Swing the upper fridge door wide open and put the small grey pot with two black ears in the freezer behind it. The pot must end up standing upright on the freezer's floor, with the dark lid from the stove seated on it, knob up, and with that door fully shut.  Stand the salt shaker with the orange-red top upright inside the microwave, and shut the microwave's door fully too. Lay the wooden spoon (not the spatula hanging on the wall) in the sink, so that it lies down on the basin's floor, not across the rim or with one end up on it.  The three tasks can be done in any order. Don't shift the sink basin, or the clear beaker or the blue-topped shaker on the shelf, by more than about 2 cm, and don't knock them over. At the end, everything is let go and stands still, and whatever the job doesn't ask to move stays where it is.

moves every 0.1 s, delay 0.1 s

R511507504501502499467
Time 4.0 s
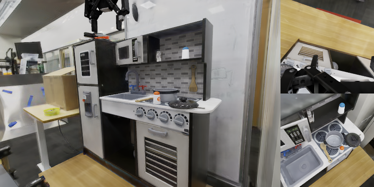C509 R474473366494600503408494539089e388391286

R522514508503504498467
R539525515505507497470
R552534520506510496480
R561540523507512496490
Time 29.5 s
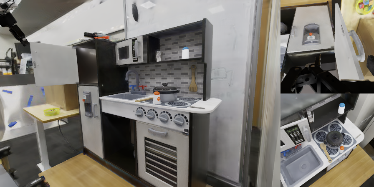C509 R338460462530585543428490569080e374398326

R518523474493497506500
R525529463491495508500
R541532462491493508500
R555533465491491508500
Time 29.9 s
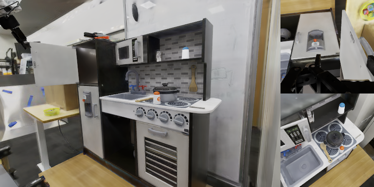C509 R343466457526589537429492570080e376397324

R566533474493490507500
R571532482494490507500
R572531488495490506500
R570529492496489505500
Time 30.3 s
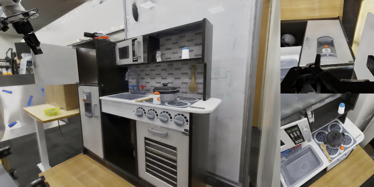C509 R366477452518594530425494566080e382394318

R567528495496489505500
R566527497496489505500
R566527499497489505500
R566527501497489504500
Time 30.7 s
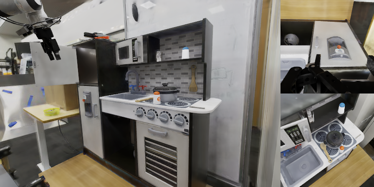C509 R385484451514595526421495561080e385394318

R567528501497489504500
R567528501498489503500
R567527500498488503500
R568526499499487502500
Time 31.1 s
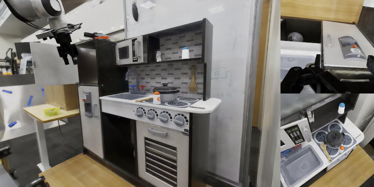C509 R410492449509597522416495554080e390395321

R569524496499486502500
R570522495500486502500
R570520494501485501500
R571518494501485501500
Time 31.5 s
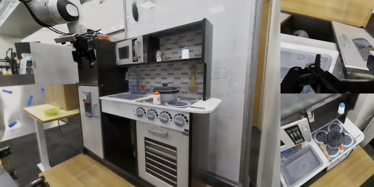C509 R432500445505598520410496544080e394396324

R571517492502484501500
R571516491502484500500
R572515488502483500500
R572514486503483500500
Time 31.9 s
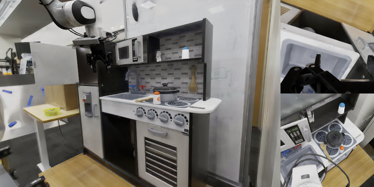C509 R453504438502598520405496531080e400398327

R571512484503482500500
R571511481504482500500
R570510480504482500500
R569510478503481500500
